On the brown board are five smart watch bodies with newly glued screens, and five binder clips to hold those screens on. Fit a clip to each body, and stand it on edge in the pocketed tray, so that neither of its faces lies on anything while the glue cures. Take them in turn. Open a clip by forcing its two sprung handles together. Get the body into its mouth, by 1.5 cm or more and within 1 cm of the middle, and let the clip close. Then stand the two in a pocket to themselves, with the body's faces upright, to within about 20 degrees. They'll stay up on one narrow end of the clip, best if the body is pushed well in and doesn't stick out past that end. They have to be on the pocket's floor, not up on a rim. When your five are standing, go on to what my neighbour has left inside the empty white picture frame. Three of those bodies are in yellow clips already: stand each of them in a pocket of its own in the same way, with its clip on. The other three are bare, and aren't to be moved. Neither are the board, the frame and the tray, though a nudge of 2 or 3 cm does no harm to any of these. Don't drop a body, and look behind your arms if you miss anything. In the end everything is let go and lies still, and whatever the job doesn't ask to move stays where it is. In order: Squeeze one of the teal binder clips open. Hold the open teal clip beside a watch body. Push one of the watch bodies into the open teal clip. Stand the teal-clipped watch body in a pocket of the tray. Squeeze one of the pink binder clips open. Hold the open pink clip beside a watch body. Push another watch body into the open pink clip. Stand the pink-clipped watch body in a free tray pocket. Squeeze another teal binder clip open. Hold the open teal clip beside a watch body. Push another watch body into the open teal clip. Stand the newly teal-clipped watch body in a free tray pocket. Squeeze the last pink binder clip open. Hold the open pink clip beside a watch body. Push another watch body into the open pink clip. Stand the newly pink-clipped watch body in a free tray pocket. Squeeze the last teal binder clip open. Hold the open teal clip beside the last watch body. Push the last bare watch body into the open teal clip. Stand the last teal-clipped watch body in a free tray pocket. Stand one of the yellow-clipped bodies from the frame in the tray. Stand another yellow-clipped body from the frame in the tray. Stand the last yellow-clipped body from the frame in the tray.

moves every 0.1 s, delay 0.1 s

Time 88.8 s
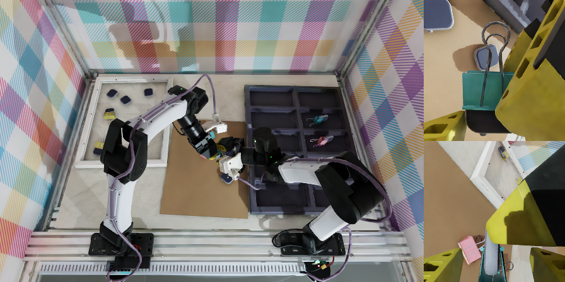C560 R504708359411537528483418555053 L500711358544580460538443427045

R505501497500503499500
R505500496
R503498496
R501496498
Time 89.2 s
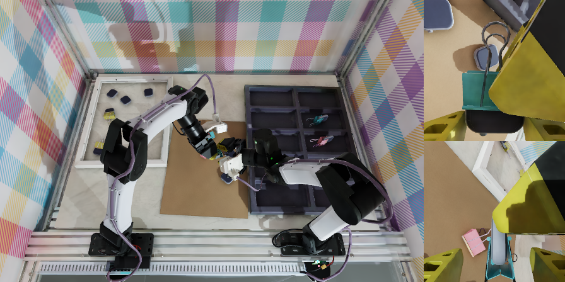C560 R506709360413539531484419556053 L500711358544580460538443427045

R500497499
hold
hold
hold
